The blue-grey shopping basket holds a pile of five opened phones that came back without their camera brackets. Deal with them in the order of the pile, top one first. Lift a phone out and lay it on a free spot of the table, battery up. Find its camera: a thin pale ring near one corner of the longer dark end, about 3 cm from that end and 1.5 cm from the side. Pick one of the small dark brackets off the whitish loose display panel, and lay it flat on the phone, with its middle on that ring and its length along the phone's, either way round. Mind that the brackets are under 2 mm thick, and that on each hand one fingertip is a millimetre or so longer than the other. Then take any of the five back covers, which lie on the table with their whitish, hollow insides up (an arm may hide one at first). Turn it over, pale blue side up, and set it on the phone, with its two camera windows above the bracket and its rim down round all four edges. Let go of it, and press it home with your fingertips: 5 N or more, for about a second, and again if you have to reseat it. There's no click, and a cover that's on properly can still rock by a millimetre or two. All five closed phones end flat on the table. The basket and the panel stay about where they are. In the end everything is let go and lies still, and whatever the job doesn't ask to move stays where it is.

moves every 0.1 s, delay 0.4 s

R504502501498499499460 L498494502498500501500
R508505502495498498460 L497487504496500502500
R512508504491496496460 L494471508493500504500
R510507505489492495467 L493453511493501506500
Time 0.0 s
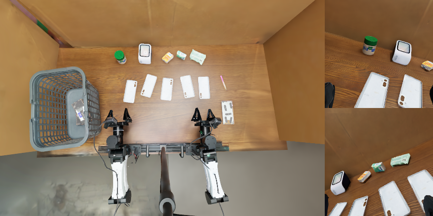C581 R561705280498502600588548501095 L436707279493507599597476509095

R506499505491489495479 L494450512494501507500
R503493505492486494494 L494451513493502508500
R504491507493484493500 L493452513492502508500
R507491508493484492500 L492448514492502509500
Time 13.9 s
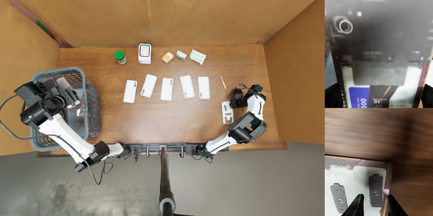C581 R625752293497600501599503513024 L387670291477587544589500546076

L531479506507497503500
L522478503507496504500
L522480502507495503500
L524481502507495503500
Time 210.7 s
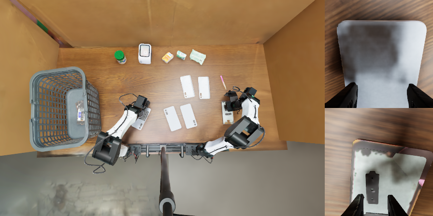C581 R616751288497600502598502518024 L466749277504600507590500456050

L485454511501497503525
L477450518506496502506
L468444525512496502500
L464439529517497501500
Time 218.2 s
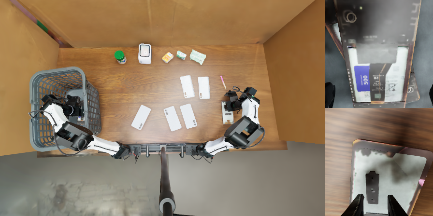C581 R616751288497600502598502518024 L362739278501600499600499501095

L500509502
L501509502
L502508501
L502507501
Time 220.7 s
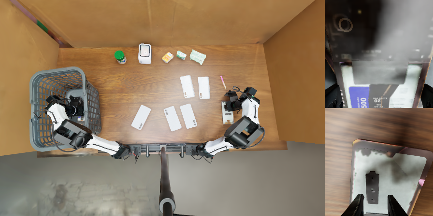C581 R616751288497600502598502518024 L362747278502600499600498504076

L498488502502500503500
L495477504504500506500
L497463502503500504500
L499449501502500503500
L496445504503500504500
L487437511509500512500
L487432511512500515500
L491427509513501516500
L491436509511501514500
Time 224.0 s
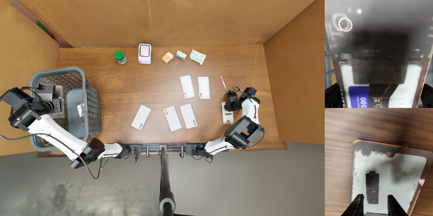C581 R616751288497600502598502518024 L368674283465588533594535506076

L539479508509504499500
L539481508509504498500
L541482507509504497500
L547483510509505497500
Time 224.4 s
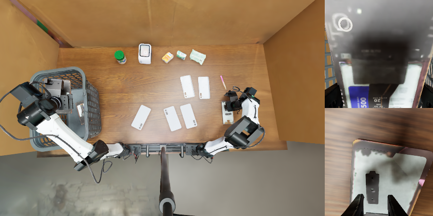C581 R616751288497600502598502518024 L381669289469587539594533502076

L538482506509503498500
L538482505509503497500
L540482506509503497500
L546483509509505496500
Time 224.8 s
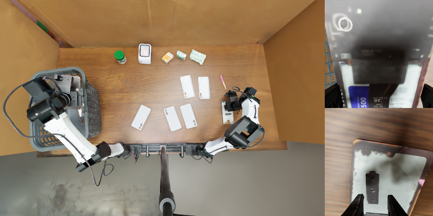C581 R616751288497600502598502518024 L393669293474587543596529498076

L535483505509503497500
L534486502508502497500
L537488501508503497500
L542489501508504497500
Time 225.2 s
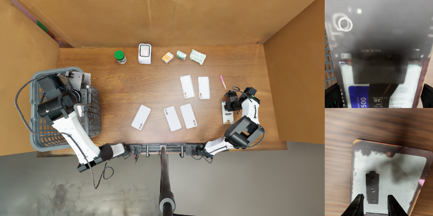C581 R616751288497600502598502518024 L405669298481587546597525493076

L540494496506503498500
L538499492505502498500
L533501490504502499500
L529504486503501500500
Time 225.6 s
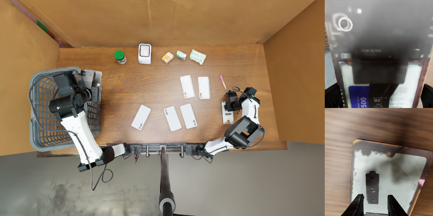C581 R616751288497600502598502518024 L417671300488587547597520488076

L526507483501500500500
L526510480500500500500
L516502486503499501500
L515503486503499501500
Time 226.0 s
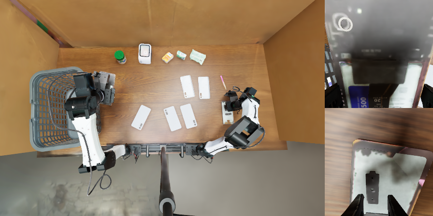C581 R616751288497600502598502518024 L431676299494589545597515482076

L517507484503500501500
L522513480500501501500
L516507485
L516507487502499500500
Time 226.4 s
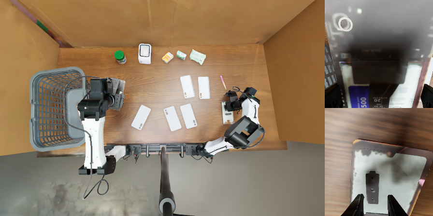C581 R616751288497600502598502518024 L440684294496592539597513478076

L517510486502499500500
L522514482500500500500
L516508486
L516509488502499500500
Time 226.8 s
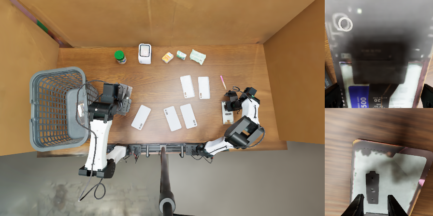C581 R616751288497600502598502518024 L447692288497595532596512475076

L517511487501500500500
L521516484499501500500
L516510488
L517511489501499499500
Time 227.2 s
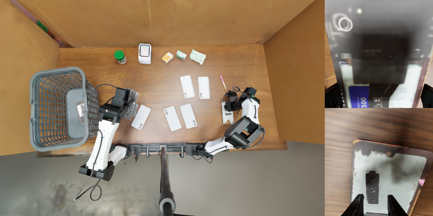C581 R616751288497600502598502518024 L454700283497597526595510472076

L519514488501499499500
L522519485499500499500
L516513489500499499500
L517514489499499498500
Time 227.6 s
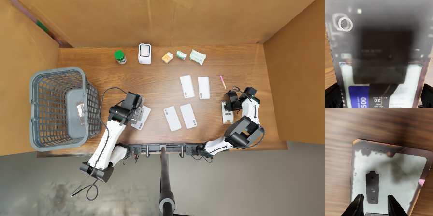C581 R616751288497600502598502518024 L460708277497598520595509469076

L521518488498500498500
L526524484495501498500
L520519488496500498500
L521519487496500497500
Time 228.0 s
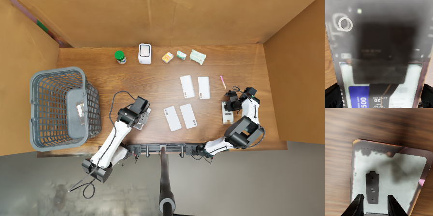C581 R616751288497600502598502518024 L467715272497599516594508467076

L524520486496500497500
R500501500 L527525483495501498500
L520519486495500498500
R499502499499501500500 L518521487496500497500
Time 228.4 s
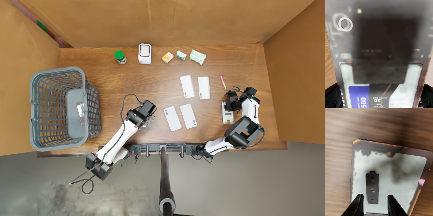C581 R616751288497600502598502518024 L473723267497599510593506465076

R499504499 L520524489496500497500
R499505499499502501500 L519526487496501498500
R498507499498502501500 L514528488496500498500
R497508499498502502500 L509526492498500497500
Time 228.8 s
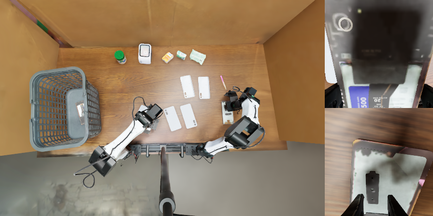C581 R616751288497600502598502518024 L480732263497600504593504463076

R498508499498502502500 L506524495
R498507499 L504519496
R498506500498501501500 L504515497
R498506499 L504512498
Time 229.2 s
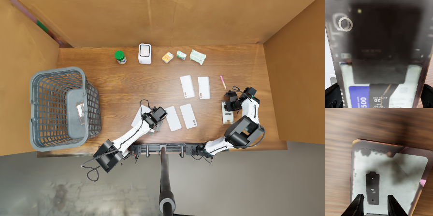C581 R616751288497600501599503517024 L485742260498600500592502462076

R498506500 L504509498
R499505500 L504505499
R498505499499500501500 L504504499
R498506499 L504505499
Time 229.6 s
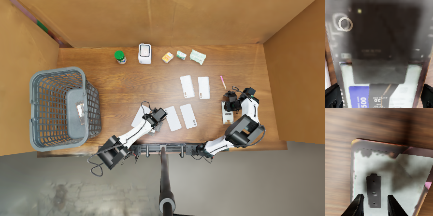C581 R615753288496600500599504516024 L485750259498600499593502462076

R498507499498500501500 L503506499
R498508498 L503507499
R498507499 L504504499
R499504500 L504501499
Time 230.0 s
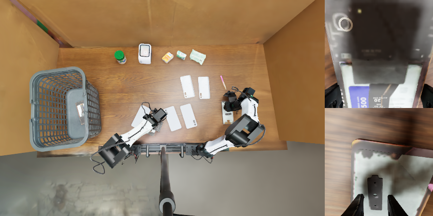C581 R615753287495600499599505515024 L485753259498600499593501462076

R499504500 L503499499
R499504500 L503499499
R499504500 L503499499
R499503500 L503499499
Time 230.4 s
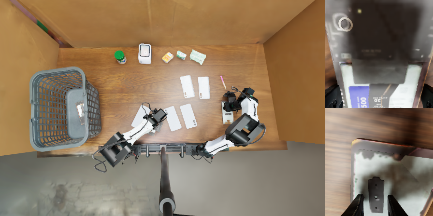C581 R615755287495600498599506515024 L485755259498600499593501462076

R499503500 L503499499
R499503500 L503499499
R499503499 L502499499
R499503499 L502499499
R499503499
R499503499
R499503499
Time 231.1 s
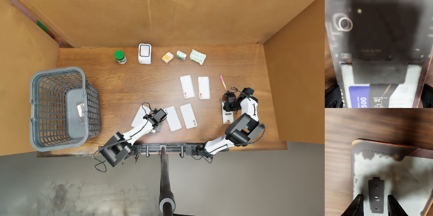C581 R615755287495600498599505515024 L486755258499600499593501462076

R499503499
R499503499
R499503499499500501495 L500499500500500500520
R499502499499500501495 L500499500500500500520
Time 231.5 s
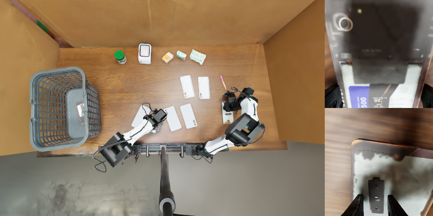C581 R615755287495600498599505515024 L486755258499600499592500462076

R499502499499500502492 L499499501500500501512
R498502499499500502492 L498499502
R497502499499500502492 L499499502
R498502499500500502494 L500499503
R498502499500500502495 L500499502
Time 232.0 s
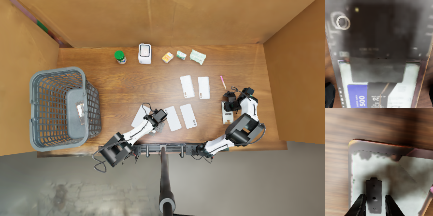C581 R615755287496600498599504515018 L486755258500600499592500461094

R498502499499500502495 L500499502
R498502499499500502506 L501493505
R498502499 L502488507
R498502499 L505484511
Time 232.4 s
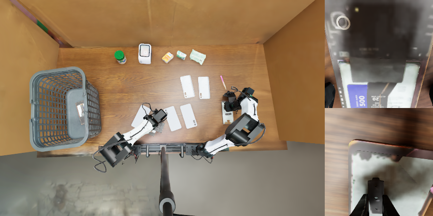C581 R615755287496600498599505515013 L486755258500600499592500461095

R498502499 L507487511502500498500
R498502499 L506488510502500498500
R498502499 L504489509
R498502499 L504488510
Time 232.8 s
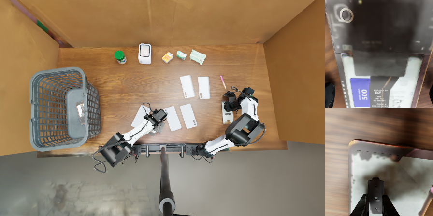C581 R615755287496600498599505515013 L486754257498600497592501461095

R498502499 L505487511502500498500
R498502499 L505487511502500498500
R498502499 L504488510502500498500
R498502499 L503491509502500498500
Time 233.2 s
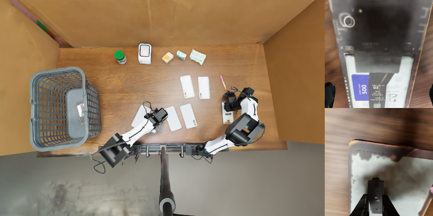C581 R615755287496600498599505515013 L487751258498600497592501461095

R498502499 L503494508502501498500
R498502499 L503495507
R498502499 L503495507
R498502499 L502496506
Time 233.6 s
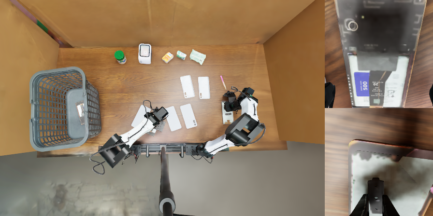C581 R615755287496600498599505515013 L487749260498600497592501462095

R498502499 L501498503
R498502499
R498502499
R498502499
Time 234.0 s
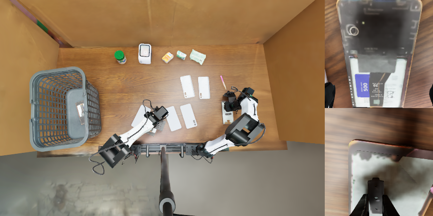C581 R615755287496600498599505515013 L488748261499600498592500462095

R498502499
R498502499
R498502499
R498502499
R500492502502500500500 L496496502501501499500
R502483505505500498500 L492491504503502498500
R504473507508500496500 L480481509506507496500
R505464510510500494500 L469474511507511496500
R499458509510501495500 L463475509507514496500
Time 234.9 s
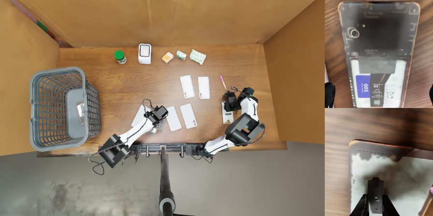C581 R615755287496600498599505515013 L488747261500600499592500461095

R492455506508501496500 L464480506506516497500
R487458503506502497500 L467485503504517498500
R475467499504504498500 L471487501503517498500
R466475497504506499500 L474487501503517497500
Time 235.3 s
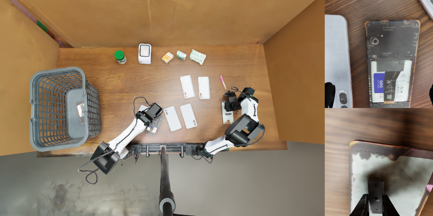C581 R615753288497600500599503515013 L483737268508599509591497458095

R459480493503507499500 L476485502504517496500
R471481495503507499500 L485490501502515497500
R472481495504507499500 L488487504503515496500
R469482495504508499500 L486482507504515494500
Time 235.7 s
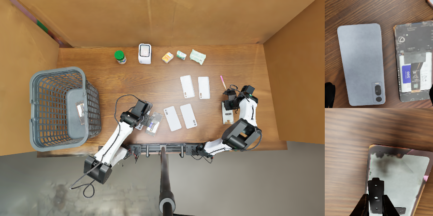C581 R610746290499600503599500515013 L471728272512598517586498448095

R461483494504508499500 L482476511507515493500
R472482498504508498500 L490481508506514494500
R473483498505509498500 L491481508506515494500
R470484497504509498500 L488480508505515493500
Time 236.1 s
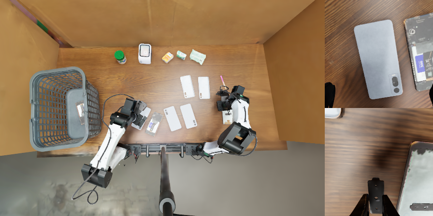C581 R597745287498600501599502511013 L463723273517597519580498440095

R463484495504509498500 L484475512507515492500
R475484498505508498500 L492482510506514493500
R475485497505509498500 L501494506503512494500
R471486496504509499500 L507502501500509495500
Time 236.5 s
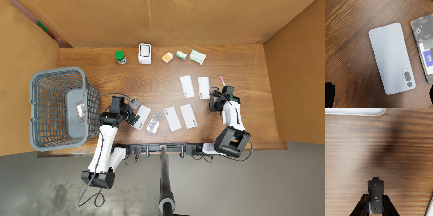C581 R585745286498600500600502506013 L455716277523594524574499433095

R463486496504509499500 L507504500498505496500
R474485498505509499500 L506504500497503497500
R474485497505510499500 L505504500497502497500
R470486496504510499500 L505504501498502497500
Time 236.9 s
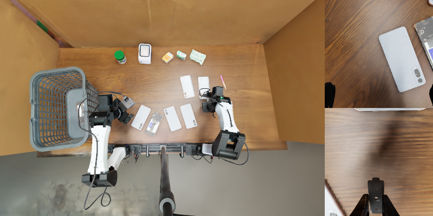C581 R573744284498600500600502502013 L450709279529591529567502426095

R463486495504509499500 L504503501498501497500
R475487496504509499500 L503502501
R476487495504510500500 L502501500
R472487495504510500500
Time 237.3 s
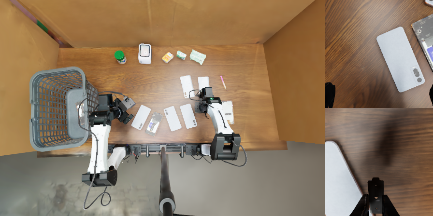C581 R562744283498600499600502497013 L451710279531591527565501424095

R464486494504510500500
R474486497504509500500
R474486499504510500500
R470486500504510500500
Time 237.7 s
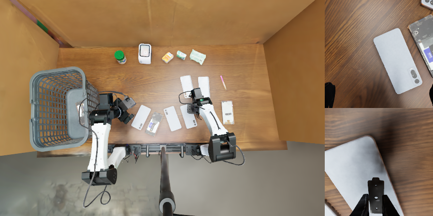C581 R550744281498600499600502492013 L452710279533591525565498424095

R461486501504509500500
R472485505504509501500
R472485506504510501500
R467485505504510501500
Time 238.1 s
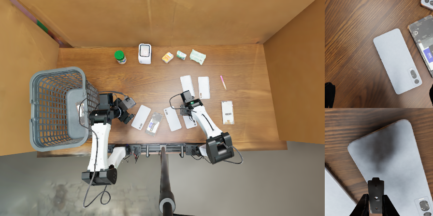C581 R539744278498600499599501487013 L452710279533591525565498424095

R458485503504509501500
R469485504504508501500
R470485504504509502500
R466484504504509502500
